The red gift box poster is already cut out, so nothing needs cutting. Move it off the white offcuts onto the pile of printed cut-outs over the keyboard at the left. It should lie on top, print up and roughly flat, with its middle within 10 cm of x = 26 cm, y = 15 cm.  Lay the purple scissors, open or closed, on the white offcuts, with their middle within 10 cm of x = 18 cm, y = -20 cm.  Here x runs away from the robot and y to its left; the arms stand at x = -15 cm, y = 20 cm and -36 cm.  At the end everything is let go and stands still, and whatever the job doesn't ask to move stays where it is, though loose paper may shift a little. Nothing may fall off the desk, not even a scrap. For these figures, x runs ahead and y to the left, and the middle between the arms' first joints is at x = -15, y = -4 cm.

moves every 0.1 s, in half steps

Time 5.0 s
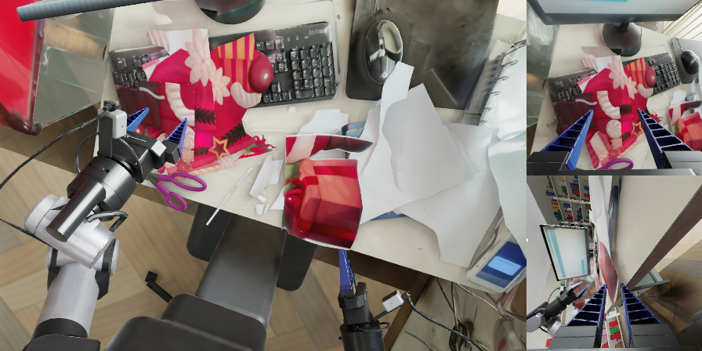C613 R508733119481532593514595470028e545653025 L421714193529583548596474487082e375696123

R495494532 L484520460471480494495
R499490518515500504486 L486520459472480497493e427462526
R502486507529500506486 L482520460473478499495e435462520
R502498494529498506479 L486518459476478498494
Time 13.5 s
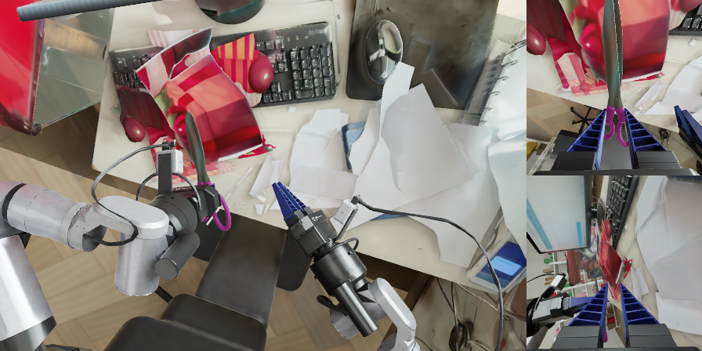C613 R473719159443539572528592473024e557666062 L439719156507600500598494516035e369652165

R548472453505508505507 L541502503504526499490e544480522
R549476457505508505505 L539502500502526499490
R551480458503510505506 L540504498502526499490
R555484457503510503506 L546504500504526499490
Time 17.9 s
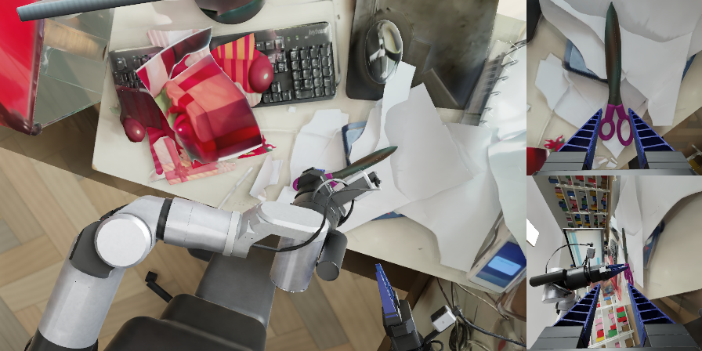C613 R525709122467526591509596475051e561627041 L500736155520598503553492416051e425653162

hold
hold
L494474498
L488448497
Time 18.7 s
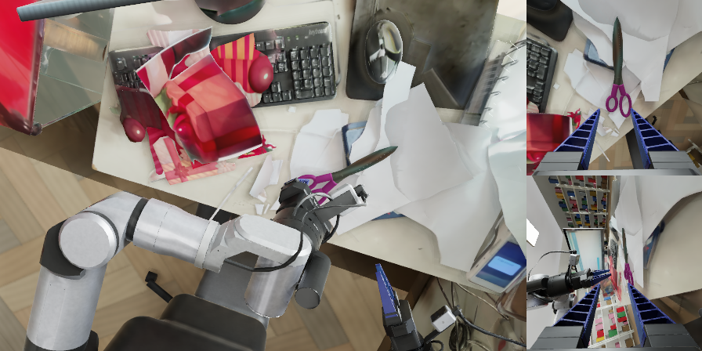C613 R525709122467526591509596475051e561627041 L492716155519598503553492416059e419644167

L478442504
L495482503
hold
hold
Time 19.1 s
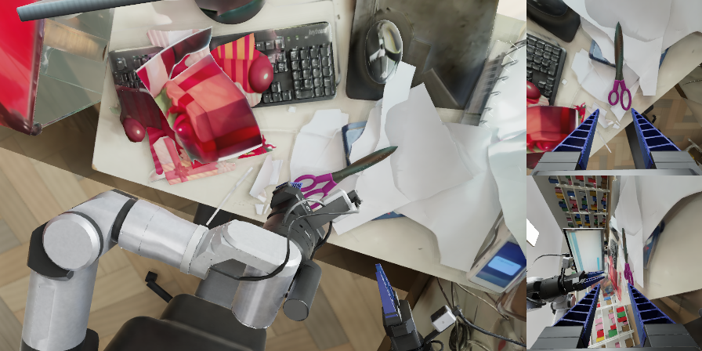C613 R525709122467526591509596475051e561627041 L491711156520598503553492416061e416641169

hold
hold
hold
hold
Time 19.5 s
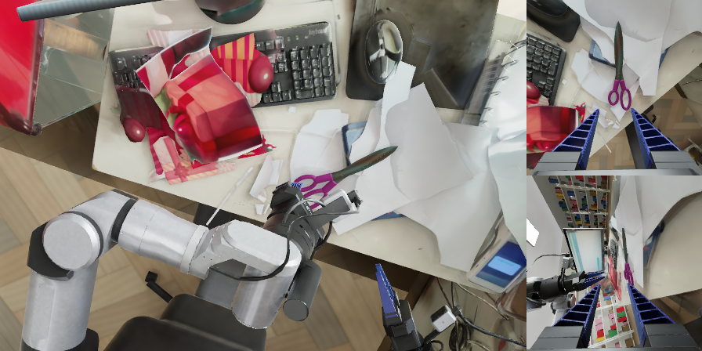C613 R525709122467526591509596475051e561627041 L491711155520598503553492416061e416641169

hold
hold
hold
hold
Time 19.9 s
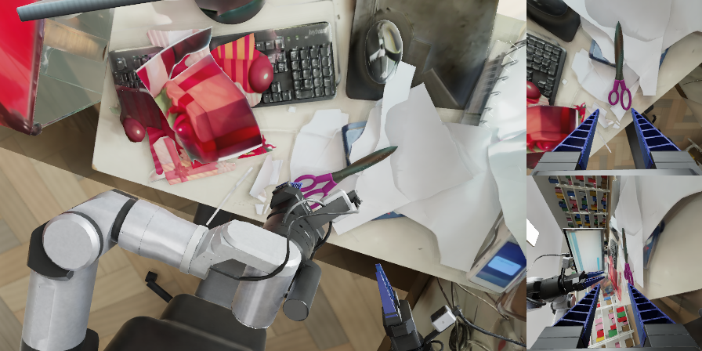C613 R525709122467526591509596475051e561627041 L491711156520598503553492416061e416641169

hold
hold
hold
hold
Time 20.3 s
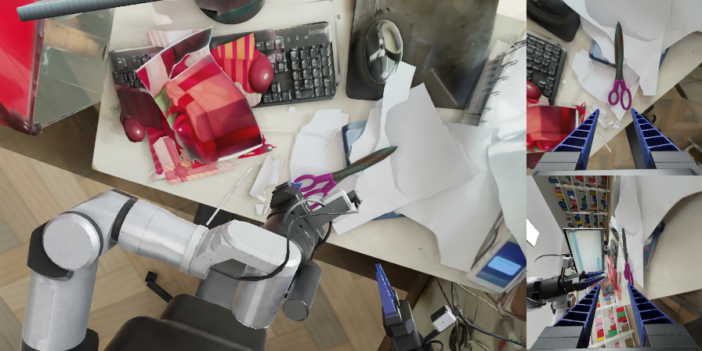C613 R525709122467526591509596475051e561627041 L490711156520598503553492416061e416641169

done
